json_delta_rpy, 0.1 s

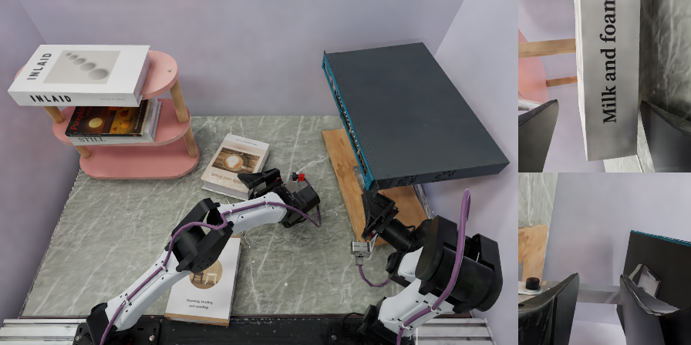R 321 -321 139, 73 69 -3, -14 19 97, 39. L 410 2 51, 82 51 -24, -18 -17 -97, 81. Camera -89 -44 844, 57 1 -82, 0 -100 -1

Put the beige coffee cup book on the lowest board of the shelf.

{"left": {"grip": 0.82}}
